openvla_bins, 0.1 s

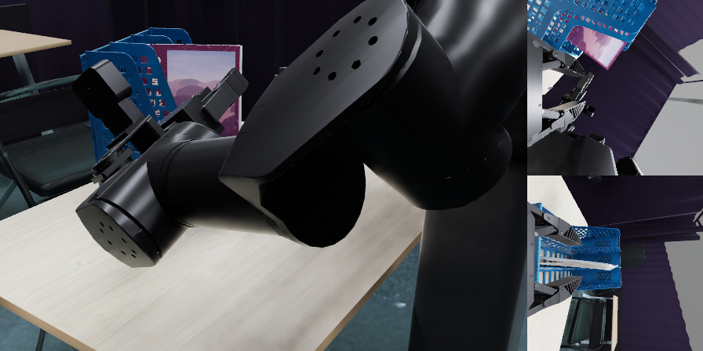R 28 -167 1004, -99 -1 15, 15 -35 93, 59. L -54 -118 781, 35 -57 74, 69 -38 -61, 50. Camera 454, 0 -92 -39

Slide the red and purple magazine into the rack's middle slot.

done
